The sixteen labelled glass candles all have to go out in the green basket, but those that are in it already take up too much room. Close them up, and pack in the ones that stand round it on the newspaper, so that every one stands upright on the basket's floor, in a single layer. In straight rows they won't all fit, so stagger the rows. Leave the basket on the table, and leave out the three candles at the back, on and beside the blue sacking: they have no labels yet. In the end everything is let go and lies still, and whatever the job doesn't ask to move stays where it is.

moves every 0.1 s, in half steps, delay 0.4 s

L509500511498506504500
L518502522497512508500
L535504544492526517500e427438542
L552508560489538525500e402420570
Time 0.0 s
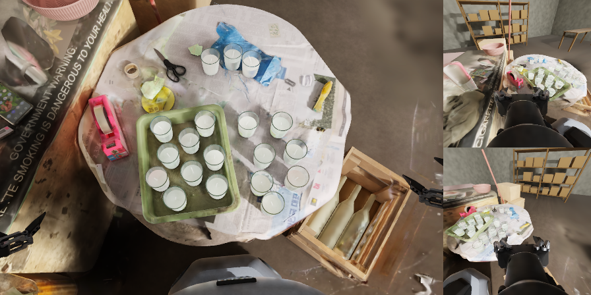C569 R612683306465559573589496546090e620655164 L389681281527557578594500467090e405651141

L564518575485546529500
L568526582485550531500
L571532586484552533495
L569538586484550533495
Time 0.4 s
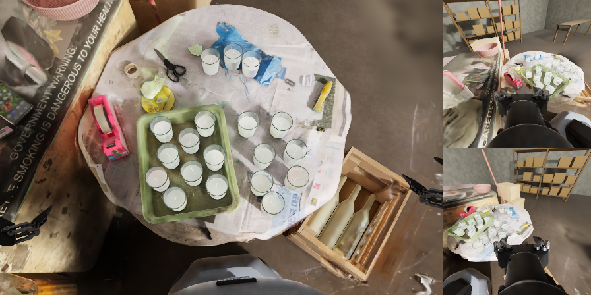C569 R612683306465559573589496546090e620655164 L393681286530561574591505458090e398647145

L569544588485550531495
L569552588485550531500
L567562588487550531500
L569566588487550531500
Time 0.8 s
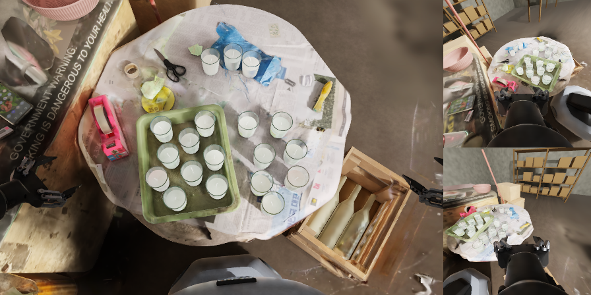C569 R612683306465559573589496546090e620655164 L408687305537578551563519425087e375635176

L569578586482550532500
L567584588482550532500
L565596587484550533500
L563602587484548533500
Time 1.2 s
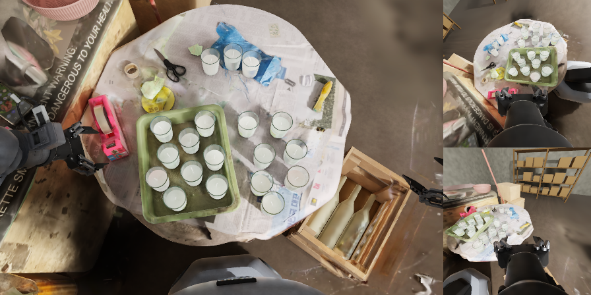C569 R612683306465559573589496546090e620655164 L421696321533589532531521408084e366632210

L556602578485542531500
L548596574487538527500
L531574552490526519500e597500591
L518550534493516513500e572492560
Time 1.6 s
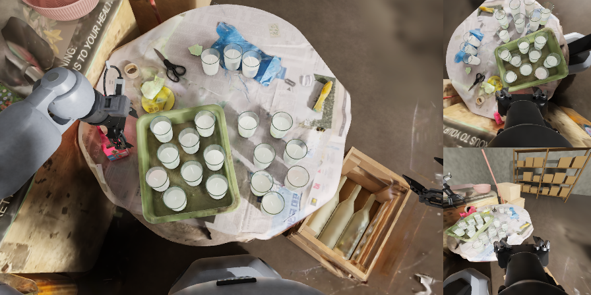C569 R612683306465559573589496546090e620655164 L436713340519597512490514401084e376631251

L496520520497506510500
L497504508
L494500501
hold
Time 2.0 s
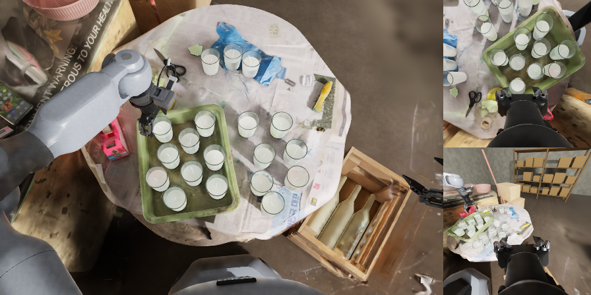C569 R612683306465559573589496546090e620655164 L449731353503600499461501408084e398633278

hold
hold
hold
L500512504
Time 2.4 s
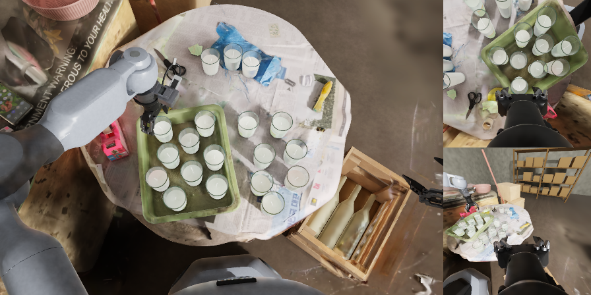C569 R612683306465559573589496546090e620655164 L449734356499600498458498409084e403633282

L501526508
L502536504
L502538500
L500526498500502498469e508494505
L502516496500502498469e508486505
L496498500500500502478
L500492500500500502484
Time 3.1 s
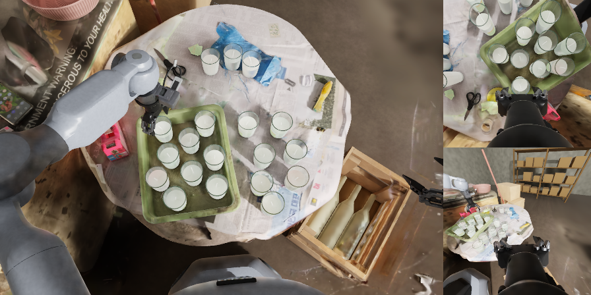C569 R612683306465559573589496546090e620655164 L448738357499600498459498409084e404634283

L486488502500500500484
L473486505500500498484
L461494506
L463500508
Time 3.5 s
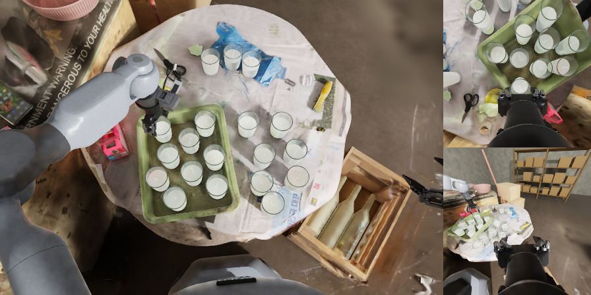C569 R612683306465559573589496546090e620655164 L448741357499600498458498409069e405633283

L477506506e498492498
L492512503e504494502
L500508500500502500514
L504502502502502500509
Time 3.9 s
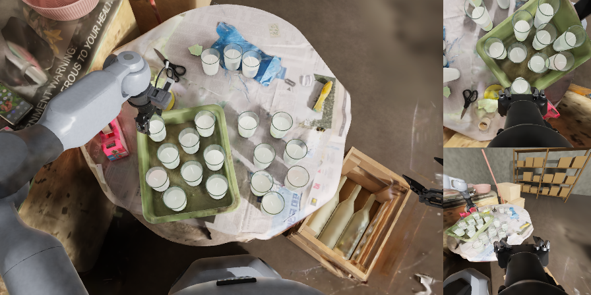C569 R612683306465559573589496546090e620655164 L442740357499600498458498409069e403632282

L504502502502500500506
hold
hold
hold
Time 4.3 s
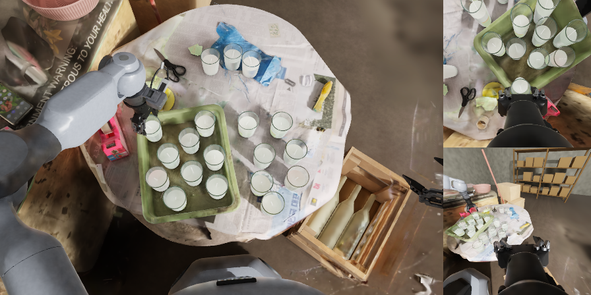C569 R612683306465559573589496546090e620655164 L440741358499600498458498409070e403632282

L502474498
L502448498
L507456495500510500500
L514482485500520500500
L525498458500540500500
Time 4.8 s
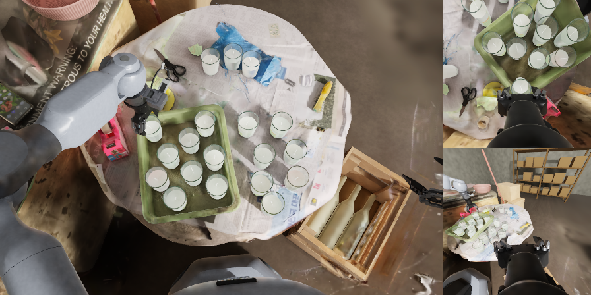C569 R612683306465559573589496546090e620655164 L440741358499600498458498409078e403631282

L532498445500556500500
L544496430498570500506
L550496425498576500506
L546498427500570500500
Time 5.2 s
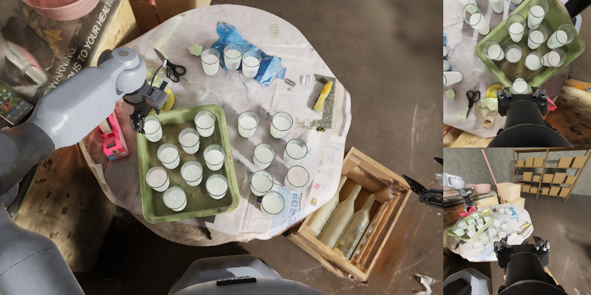C569 R612683306465559573589496546090e620655164 L442734355499600499448498415078e401627281

L542498432500564498500
L530500449498546498500
L520500468498528500500
L509500487500514500500
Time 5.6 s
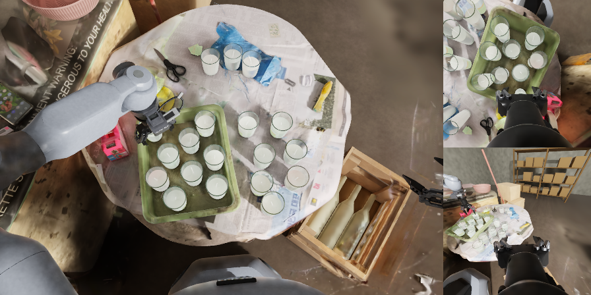C569 R612683306465559573589496546090e620655164 L449734344498600499417498445082e398624278

L502500496
L500500500
L498498500
hold
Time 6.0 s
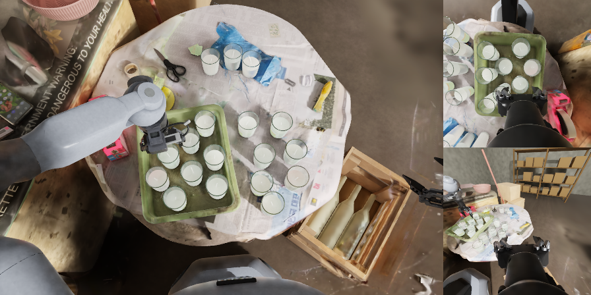C569 R612683306465559573589496546090e620655164 L456734333498600500403498477083e396622276

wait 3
L500514500
L500528500
L500538498
L500536498
L500524500500498500469
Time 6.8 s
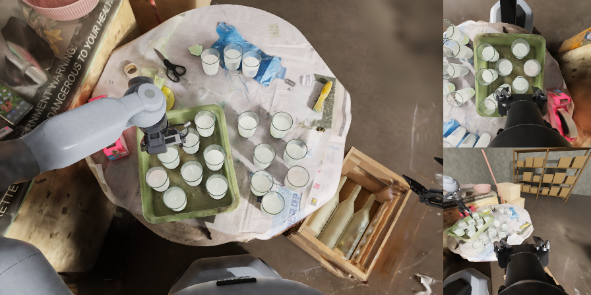C569 R612683306465559573589496546090e620655164 L456734333498600500402499479083e396622276

L500514500500498502469
L500502502500500500479
L498498500500500500487
L483494506500500500486
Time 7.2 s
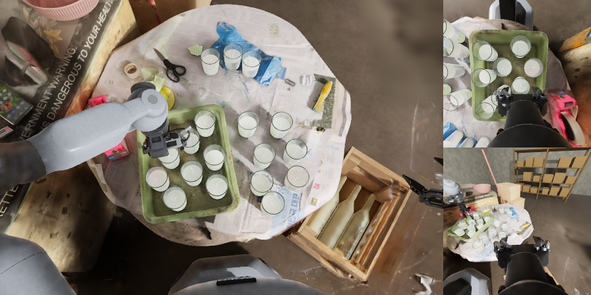C569 R612683306465559573589496546090e620655164 L456740333498600500402498479079e396625277

L470488515500500500486
L455490527
L450494531
L453500525
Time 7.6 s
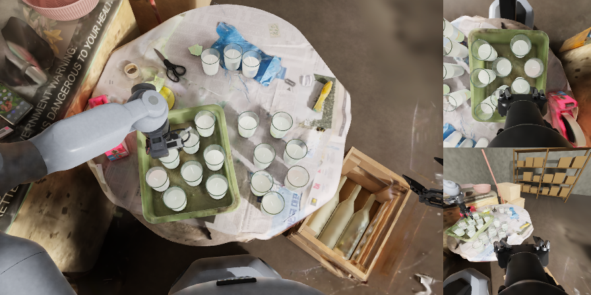C569 R612683306465559573589496546090e620655164 L456740333498600500402498479067e396625277

L461504522
L480508514e504494504
L491512507e507494507
L498506504500500502514
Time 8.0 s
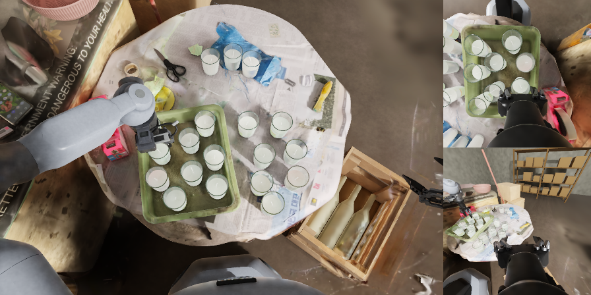C569 R612683306465559573589496546090e620655164 L447739337498600499402498479067e394625275

L498506502500498502511
L498506500500498500508
hold
hold
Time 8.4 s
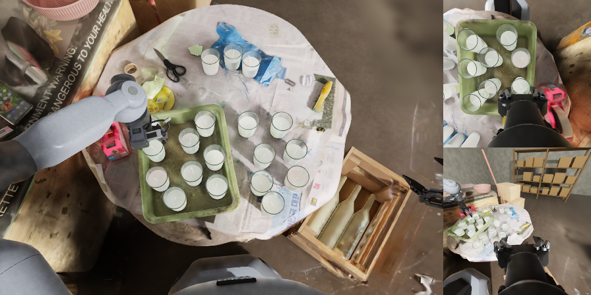C569 R612683306465559573589496546090e620655164 L444741339498600500402498479067e394624275

hold
hold
hold
L502474500
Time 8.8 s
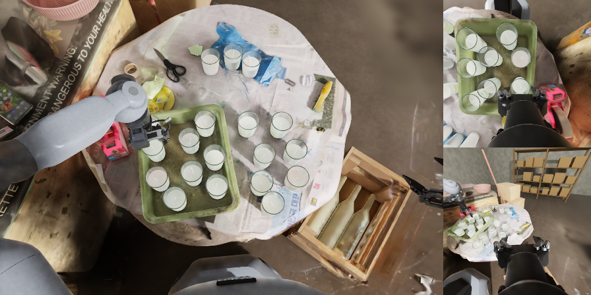C569 R612683306465559573589496546090e620655164 L443741339498600500402498478077e394624275

L502448500
L506456483502496500500
L510480461502488500500
L520494406498476500507
L528492370498466500507
L528496388498474498505
L523498422498486498500
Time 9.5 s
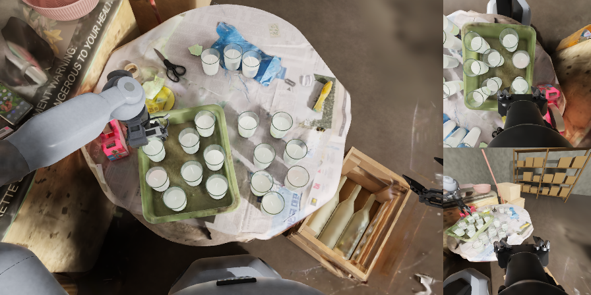C569 R612683306465559573589496546090e620655164 L443735338498600500403498476077e393621273

L508496465500494500500
L503496486
hold
hold
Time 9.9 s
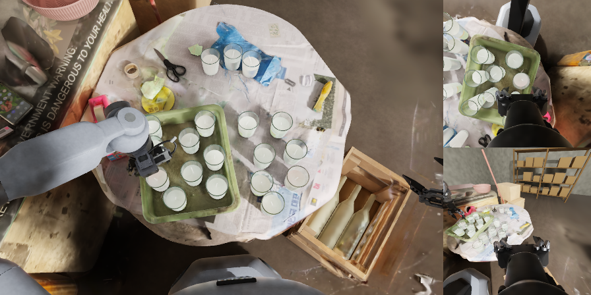C569 R612683306465559573589496546090e620655164 L447734319498600499410498456083e386620264

hold
L500514500
L500528498
L500536496
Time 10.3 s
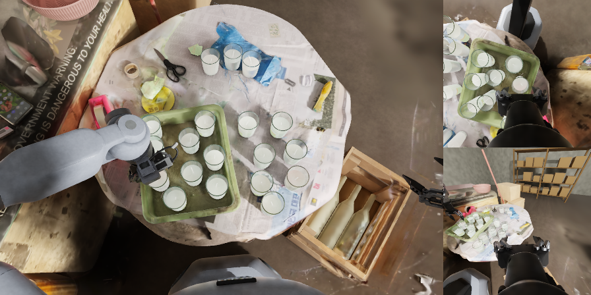C569 R612683306465559573589496546090e620655164 L448734314498600499411498454083e384620263

L500536498
L502524498500500500469
L500514498498500500469
L502502500500500500478
L500496502500500500484
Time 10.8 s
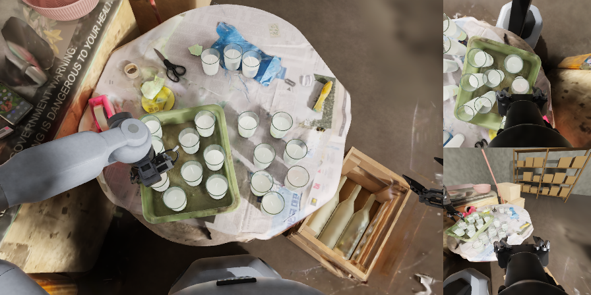C569 R612683306465559573589496546090e620655164 L448739314498600500411498454083e385621264

L497492514500500500484
L493488525500500500484
L494492538
L496500540
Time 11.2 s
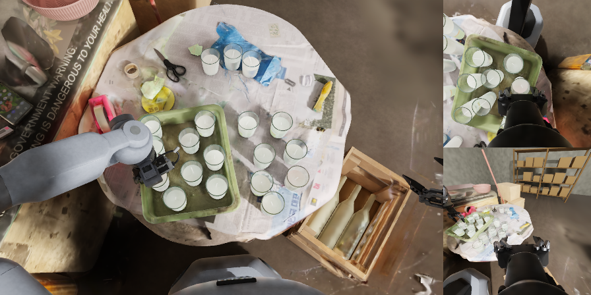C569 R612683306465559573589496546090e620655164 L448741314498600499411498454070e385622265

L497506526
L499510510
L504508502500500498514
L504506502500500498508
